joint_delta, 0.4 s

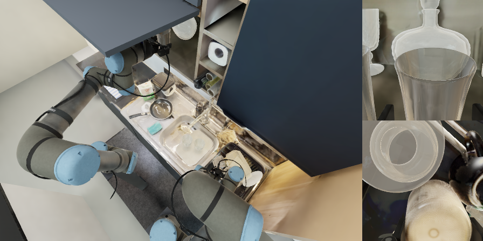R joints -81 -116 -135 -20 88 -109, 430 -334 114, 0 0 -100, 89 46 0, 69. L joints -60 -74 -116 -7 70 6, 580 333 733, 96 13 -25, 14 -99 0, 87. Camera 114 -256 1300, 33 33 -88, 71 -70 0

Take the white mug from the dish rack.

R500544503453500500460 L506512491495495502501
